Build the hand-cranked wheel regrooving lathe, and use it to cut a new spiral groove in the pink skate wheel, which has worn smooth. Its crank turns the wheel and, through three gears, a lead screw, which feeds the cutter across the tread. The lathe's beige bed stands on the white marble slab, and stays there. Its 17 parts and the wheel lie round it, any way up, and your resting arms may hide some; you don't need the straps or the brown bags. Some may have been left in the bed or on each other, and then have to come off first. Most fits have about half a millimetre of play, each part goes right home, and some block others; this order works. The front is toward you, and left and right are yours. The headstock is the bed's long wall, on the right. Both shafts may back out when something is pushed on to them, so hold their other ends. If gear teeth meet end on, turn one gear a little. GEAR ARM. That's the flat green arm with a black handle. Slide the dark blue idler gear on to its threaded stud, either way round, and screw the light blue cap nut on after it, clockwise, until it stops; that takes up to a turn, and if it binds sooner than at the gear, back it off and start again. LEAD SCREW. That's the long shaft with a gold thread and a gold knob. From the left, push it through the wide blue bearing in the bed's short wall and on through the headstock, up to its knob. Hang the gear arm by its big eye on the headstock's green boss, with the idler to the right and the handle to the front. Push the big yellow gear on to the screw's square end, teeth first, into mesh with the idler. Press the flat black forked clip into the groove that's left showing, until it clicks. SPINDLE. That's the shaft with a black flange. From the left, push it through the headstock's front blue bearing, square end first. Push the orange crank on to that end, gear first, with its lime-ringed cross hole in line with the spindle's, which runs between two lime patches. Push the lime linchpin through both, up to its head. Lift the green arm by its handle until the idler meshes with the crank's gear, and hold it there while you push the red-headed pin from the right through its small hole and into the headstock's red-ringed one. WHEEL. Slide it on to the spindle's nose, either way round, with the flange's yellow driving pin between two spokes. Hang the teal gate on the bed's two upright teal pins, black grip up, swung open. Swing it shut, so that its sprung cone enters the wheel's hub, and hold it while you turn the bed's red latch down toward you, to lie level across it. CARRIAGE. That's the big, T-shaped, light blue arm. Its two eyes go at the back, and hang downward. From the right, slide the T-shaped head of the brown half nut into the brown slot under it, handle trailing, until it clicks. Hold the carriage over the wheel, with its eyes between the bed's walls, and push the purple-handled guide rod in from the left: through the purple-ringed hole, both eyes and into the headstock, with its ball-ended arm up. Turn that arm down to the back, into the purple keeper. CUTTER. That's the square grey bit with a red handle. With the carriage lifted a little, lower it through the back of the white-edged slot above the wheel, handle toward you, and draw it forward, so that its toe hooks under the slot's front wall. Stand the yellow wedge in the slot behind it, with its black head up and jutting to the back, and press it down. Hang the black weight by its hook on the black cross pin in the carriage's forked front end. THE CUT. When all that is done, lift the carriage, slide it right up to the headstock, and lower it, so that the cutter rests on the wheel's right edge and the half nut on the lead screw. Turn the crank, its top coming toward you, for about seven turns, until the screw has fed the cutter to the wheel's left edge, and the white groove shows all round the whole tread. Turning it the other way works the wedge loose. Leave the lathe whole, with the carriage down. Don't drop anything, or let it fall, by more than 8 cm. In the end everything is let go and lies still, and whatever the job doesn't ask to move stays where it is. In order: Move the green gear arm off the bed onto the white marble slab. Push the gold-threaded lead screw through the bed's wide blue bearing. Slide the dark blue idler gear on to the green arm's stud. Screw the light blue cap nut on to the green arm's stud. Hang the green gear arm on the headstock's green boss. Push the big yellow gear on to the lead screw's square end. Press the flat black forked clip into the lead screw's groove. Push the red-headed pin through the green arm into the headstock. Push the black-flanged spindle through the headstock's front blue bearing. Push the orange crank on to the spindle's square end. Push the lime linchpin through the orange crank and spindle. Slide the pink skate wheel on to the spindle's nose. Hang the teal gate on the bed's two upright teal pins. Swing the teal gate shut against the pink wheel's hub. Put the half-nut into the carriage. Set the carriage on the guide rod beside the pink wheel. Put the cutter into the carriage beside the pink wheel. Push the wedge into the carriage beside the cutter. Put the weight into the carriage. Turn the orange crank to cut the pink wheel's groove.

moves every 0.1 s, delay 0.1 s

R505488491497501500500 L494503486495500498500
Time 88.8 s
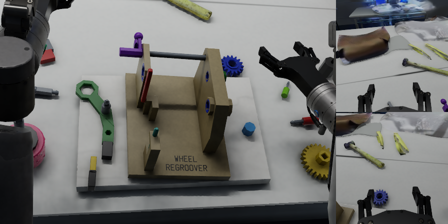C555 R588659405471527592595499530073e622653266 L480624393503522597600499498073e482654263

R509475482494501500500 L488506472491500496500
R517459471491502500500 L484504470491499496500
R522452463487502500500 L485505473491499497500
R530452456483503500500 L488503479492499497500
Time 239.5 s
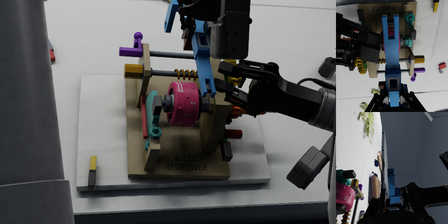C555 R544628355404501526500400505029e670597298 L539632377499599510400499492018e483558313

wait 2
R493502502
R485503505
R482501505
R484499504
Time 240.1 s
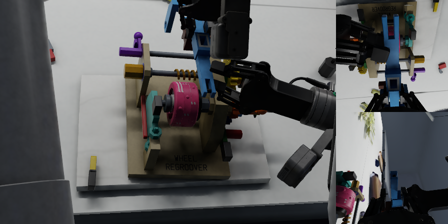C555 R540629356404502527500400506029e669598300 L539632377499599510400499492018e483558313

R491498503500500501470
R497498501500500501470
R500498501500500501482
R500499501500500500488
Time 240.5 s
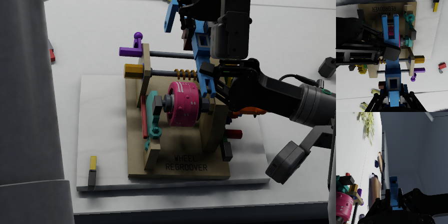C555 R537629357404501526500400506012e667599302 L539632377499599510400499492018e483558313

R500499501500500500488
R500500501500500500488
L500500500500500500516
L500500499500500500516
L500500499500500500514
R499498499 Le503492497
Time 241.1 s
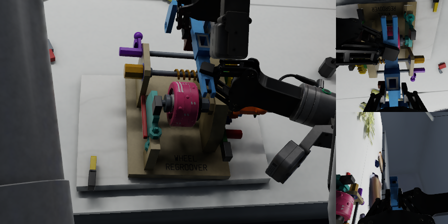C555 R538629357404501526500400506012e667599302 L539632377499599510400499492031e483557313

R499498499 L501493499e505485495
R499498499 L500485499
L501478499501501501500
L501476498501502502500
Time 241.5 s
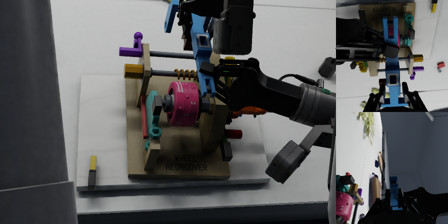C555 R537629357404501526500400506012e667599302 L539628376498599510400499492033e484553311

L500479500500494491500e493479487
L494484503500484480500e474482483
L475497508500476474500
L468508507499474470500
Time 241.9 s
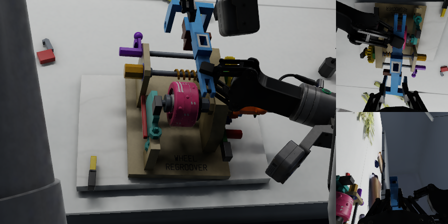C555 R537629357404501526500400506012e667599302 L539621377515598511404517479033e477549307

L459527507498473469500
L455540507498473469500
L454554508497474469500
L456560509498474468500
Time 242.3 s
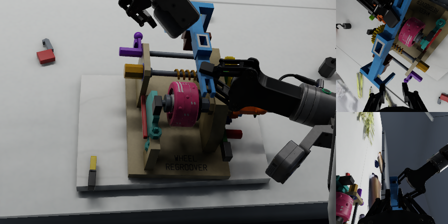C555 R537629357404501526500400506012e667599302 L523630382550583524435555448033e452559297

L465563509497474468500
L472563510496474468500
L488551508496478473500e489550492
L498541506497482478500e496543496
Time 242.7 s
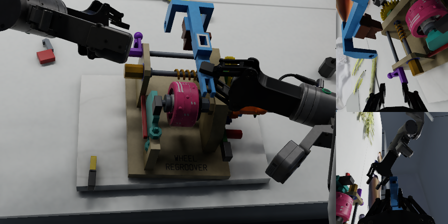C555 R537629357404501526500400506012e667599302 L511652388570556544486572432033e439578290

L505519503499491486500
L501511499499497496500
hold
hold
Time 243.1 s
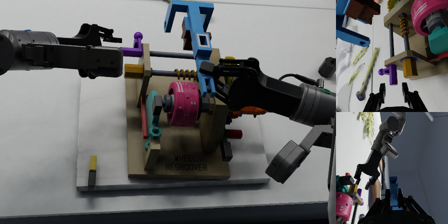C555 R537629357404501526500400506012e667599302 L511659389572546552505571430033e438588289

hold
hold
hold
hold
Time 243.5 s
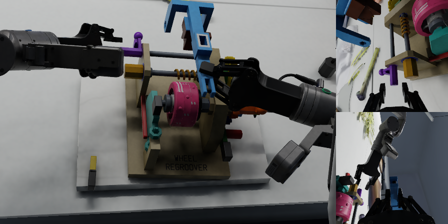C555 R537629357404501526500400506012e667599302 L512659389572546552505572430033e438588289

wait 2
L506504504500501499500
L512508509
L513511509
L512509508
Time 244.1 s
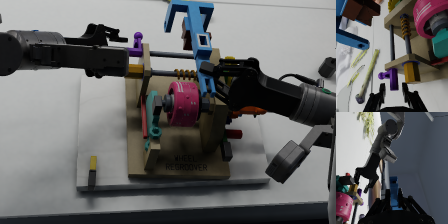C555 R537629357404501526500400506012e667599302 L515661391573545552505572430033e440589292

L506505505499500500468
L501502502499500499468
L498500501500500499479
L499500500500500500485
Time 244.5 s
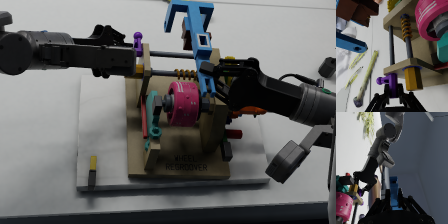C555 R537629357404501526500400506012e667599302 L517663392573545551505571430016e442590294

L499500501500500500485
L500500501500500500485
L501499500509500500490
L502497499518501501490
L502497499521500501490
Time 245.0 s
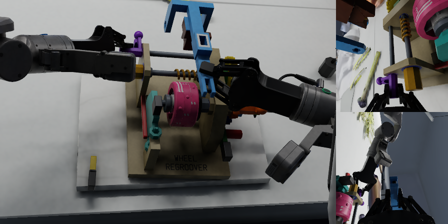C555 R537629357404501526500400506012e667599302 L517662393573541554504577436016e442592294

L502498499521500501490
L502498499521500500490
L501498499521500500490
L501498499521500501490
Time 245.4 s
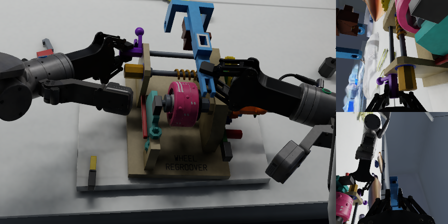C555 R537629357404501526500400506012e667599302 L517662393572524565502593464016e441597292

L502498499522500501490
L502499499522501501490e508524501
L502499499521501501490e511525502
L501499501520500500490
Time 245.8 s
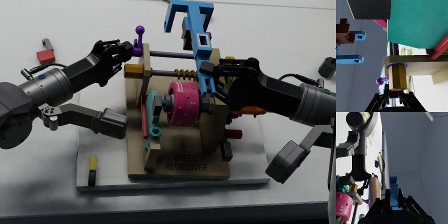C555 R537629357404501526500400506012e667599302 L517661393572504569500600495016e444604293

L500499502520499500490
L501500502511499500490
L500500502503500500490
hold
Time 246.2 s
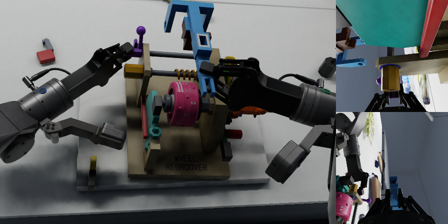C555 R537629357404501526500400506012e667599302 L517661393572489569500599516016e449611294

hold
hold
hold
L494500501
L488500500
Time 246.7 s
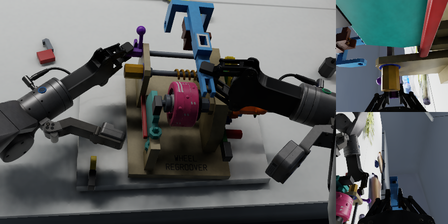C555 R537629357404501526500400506012e667599302 L517661393572489568500599516016e449611294

L480500499
L476500499
L471500499
L467500498
